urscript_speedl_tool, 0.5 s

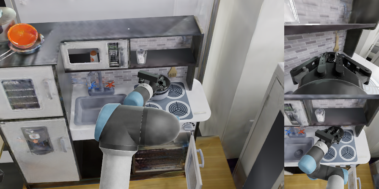R 85 989 1117, 39 30 87, 91 0 -41, 29. Camera 1354, 1 70 71, 100 -1 0

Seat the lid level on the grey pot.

speedl(in_tool([-0.011, -0.001, 0.004, 0.00, 0.01, 0.00]), a=5)
rq_move(101)
